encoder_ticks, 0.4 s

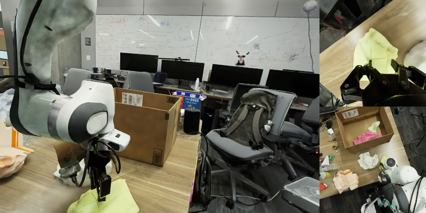R joints -6 24 -2 -154 -3 177 37, 383 -48 39, -2 0 -100, 68 74 -1, 59. Camera 3 -264 436, 96 12 -25, 15 -99 9
1976,2321,2027,296,2015,4064,2469,59

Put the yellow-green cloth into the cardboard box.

1980,2351,2022,311,2014,4087,2470,5
